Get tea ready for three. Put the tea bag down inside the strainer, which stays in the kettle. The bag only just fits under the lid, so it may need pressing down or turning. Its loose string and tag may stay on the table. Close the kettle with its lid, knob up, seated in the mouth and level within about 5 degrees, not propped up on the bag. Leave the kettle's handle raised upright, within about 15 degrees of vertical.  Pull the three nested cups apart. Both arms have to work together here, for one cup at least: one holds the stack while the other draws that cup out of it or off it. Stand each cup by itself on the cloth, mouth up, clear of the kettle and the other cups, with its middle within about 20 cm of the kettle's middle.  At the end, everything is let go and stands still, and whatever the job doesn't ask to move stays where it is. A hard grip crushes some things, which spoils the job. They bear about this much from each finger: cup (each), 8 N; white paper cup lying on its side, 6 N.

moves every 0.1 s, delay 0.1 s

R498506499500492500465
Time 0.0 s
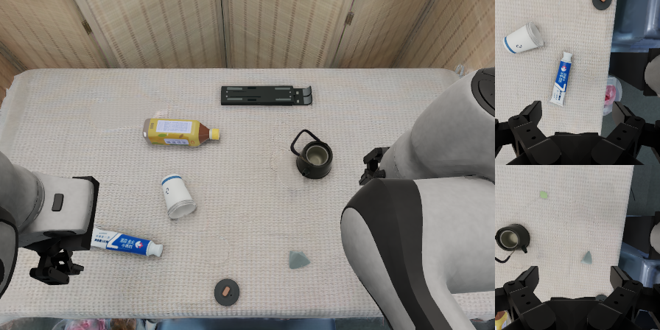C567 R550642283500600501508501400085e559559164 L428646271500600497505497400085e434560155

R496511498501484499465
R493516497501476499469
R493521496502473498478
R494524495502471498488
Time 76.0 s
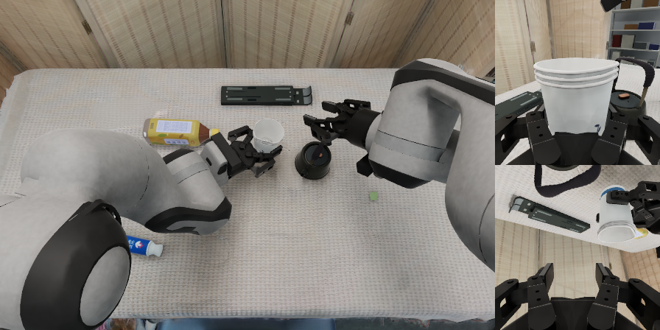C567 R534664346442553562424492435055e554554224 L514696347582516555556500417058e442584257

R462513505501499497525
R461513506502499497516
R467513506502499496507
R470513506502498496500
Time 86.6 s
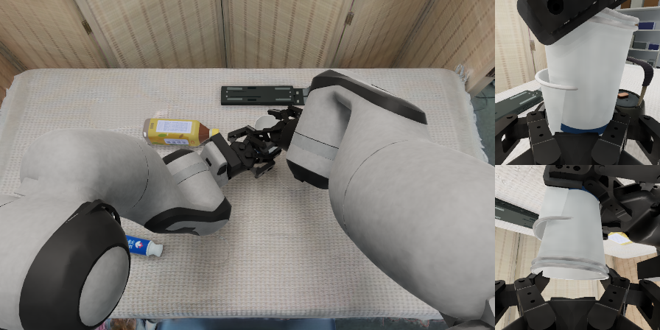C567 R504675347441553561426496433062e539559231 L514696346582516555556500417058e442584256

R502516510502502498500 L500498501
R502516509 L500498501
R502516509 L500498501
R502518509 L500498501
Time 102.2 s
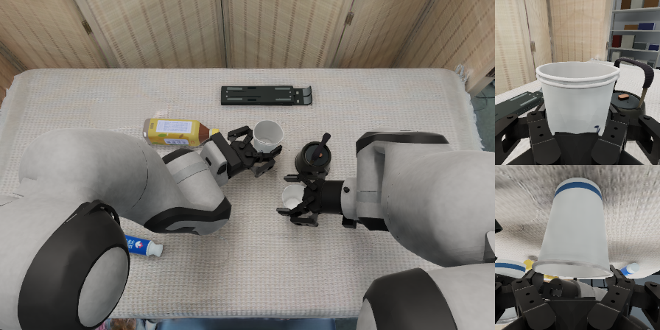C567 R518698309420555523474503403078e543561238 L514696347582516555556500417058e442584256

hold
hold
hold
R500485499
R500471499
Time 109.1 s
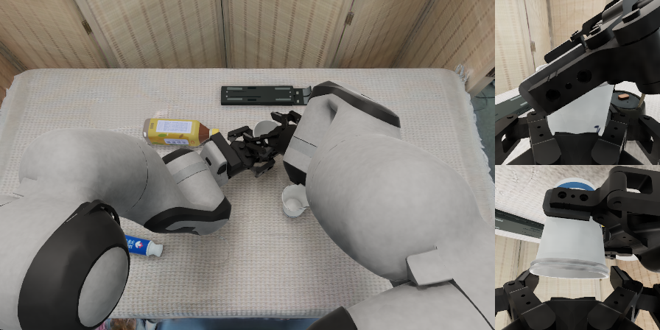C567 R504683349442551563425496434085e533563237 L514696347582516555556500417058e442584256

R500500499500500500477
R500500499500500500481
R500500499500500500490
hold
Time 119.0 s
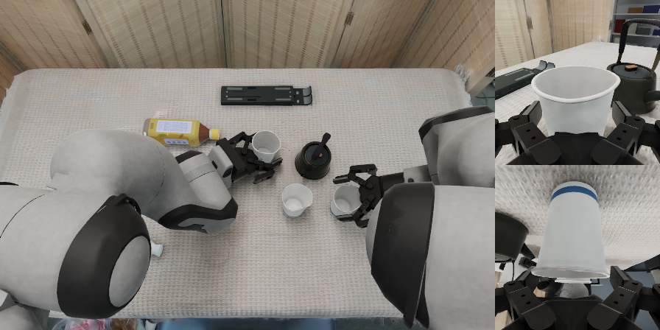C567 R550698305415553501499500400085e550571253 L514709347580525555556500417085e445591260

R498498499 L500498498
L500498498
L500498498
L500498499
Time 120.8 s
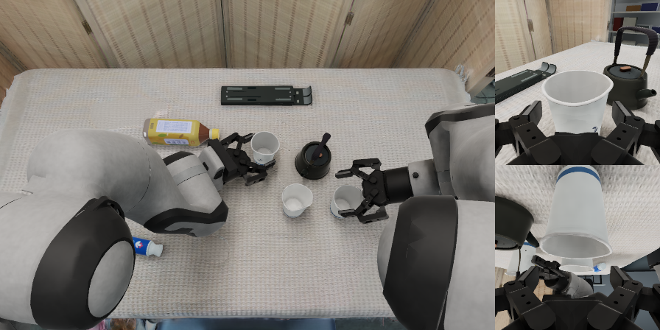C567 R550691307416554502497500400085e551566247 L508704344580526554555501417084e442585257

R531460493 L466437490
R534464493 L469439490
R532469494499497502500 L473447490
R524477494499497502500 L481462491
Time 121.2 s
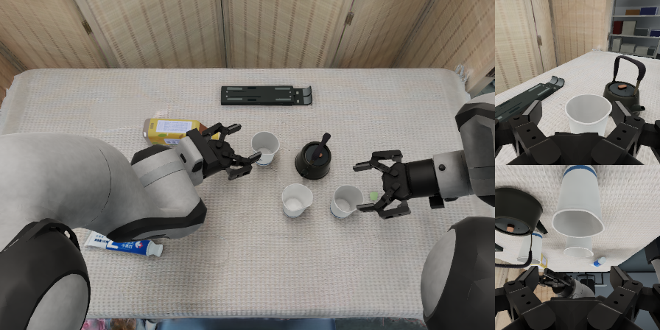C567 R558680307416554504496501400085e555561240 L499688342580525554555502417084e437573247

R521481494498496502500e512499497 L484470492
R518485494498496501500 L487476494
R516485494498496501500 L488479496
R514485495498497502500 L489480497
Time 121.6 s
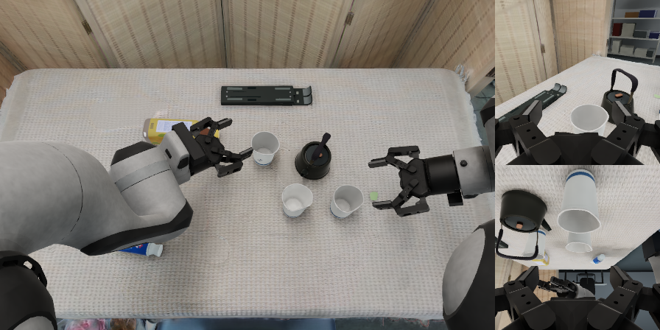C567 R565676307416554504496502400085e558561239 L494679340580525554555502417084e436567240

R512486495499497502500 L491482498
R510488495499497502500 L492484499
R510489494498496501500 L494486499
R509490494498496501500 L494488499
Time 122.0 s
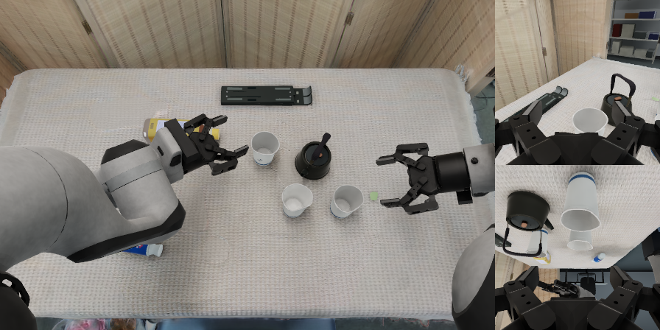C567 R568673307416554505495502400085e559560238 L492675340580525554555501417084e435564236

R509490494498496501500 L494488500
R509489494498497502500 L494489500
R508491493498497502500 L495491500
R507492493498497502500 L496493500
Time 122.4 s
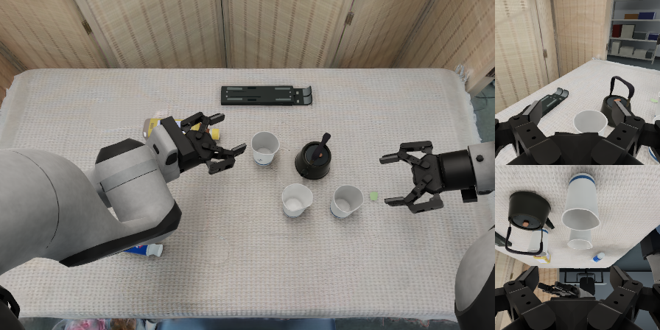C567 R569672308416554504496502400085e560560238 L490672339580525554555501417084e435563234

R505494493498497501500 L498495500
R504495493498496501500 L498497501
R504495493498496501500 L499497501
R504495493498496501500 L499497502
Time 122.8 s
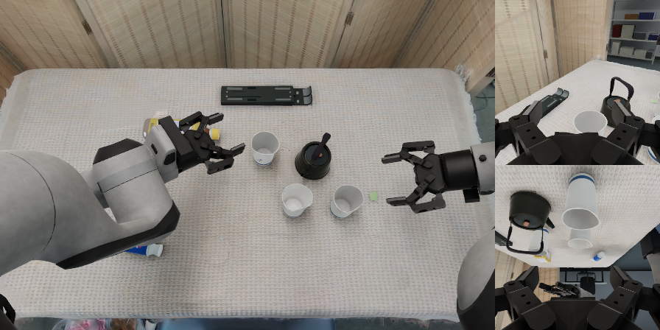C567 R570671307416554504496501400085e560560238 L490671339580525554555501417084e434562233

R504496495 L499497502
R503498498 L500497501
L500498501
R499502500
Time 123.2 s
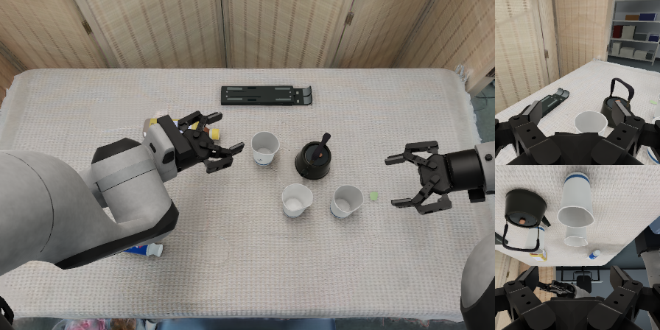C567 R571670306415553501499500400085e561560238 L489671339580525554556500417084e434562233

R498503500
R499503500
R500502500
R501502500
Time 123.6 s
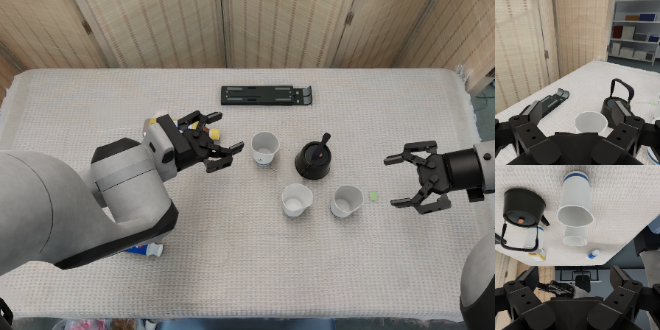C567 R570670306415553500499500400085e561561238 L489671339580525554556500417084e434562233

hold
hold
hold
hold
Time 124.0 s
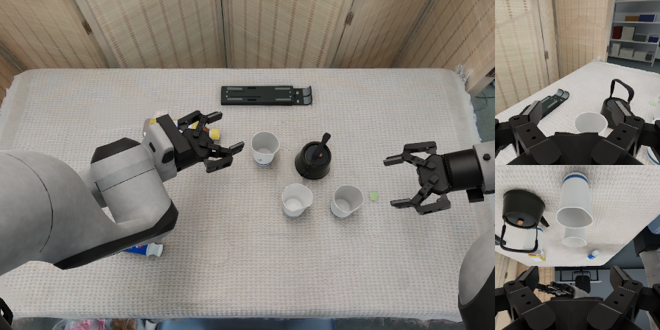C567 R571670306415553500499499400085e561561239 L489670339581525554556500417084e434562233

hold
hold
hold
hold
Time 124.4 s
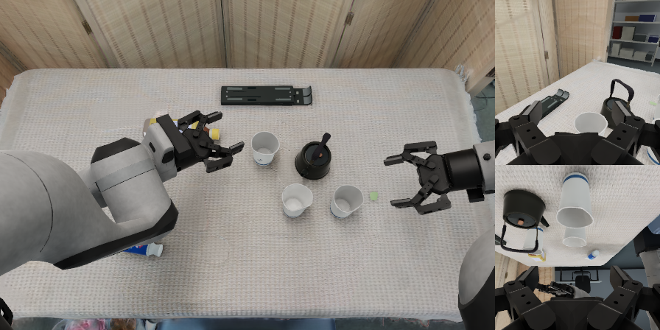C567 R571670306415553500499499400085e561561239 L489670339581525554556500417084e434562233

hold
hold
hold
hold
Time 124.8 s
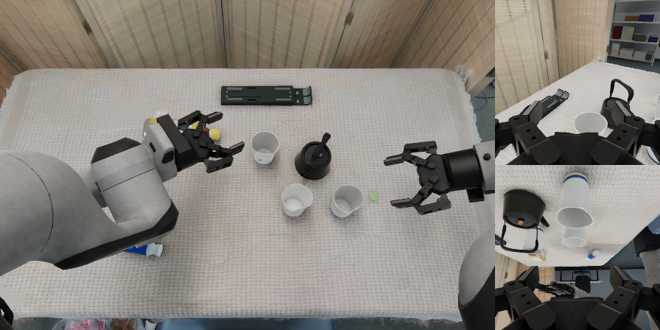C567 R571670306415553500499499400085e561561239 L489670339581525554556500417084e434562233

hold
hold
hold
hold
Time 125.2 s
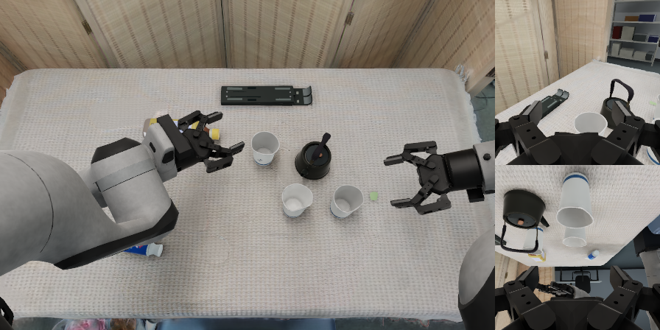C567 R571670306415553500499499400085e561561239 L489670339581525554556500417084e434562233

done
